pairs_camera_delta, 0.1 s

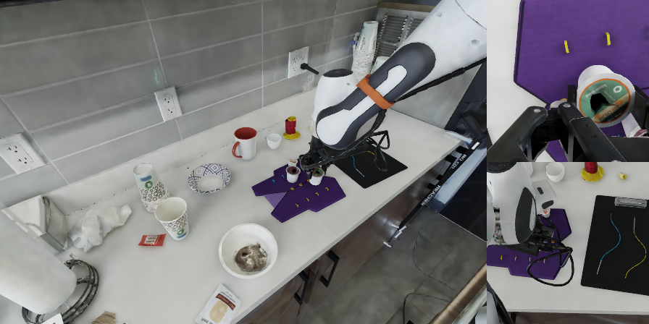R 248 39 799, 6 75 66, -95 25 -19, 49. Camera 631, -6 -76 -65

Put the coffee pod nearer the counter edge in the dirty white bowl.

position x=-20 y=-26 z=-60 rotation rx=-0.7 ry=+0.1 rz=-0.1 grip=-40
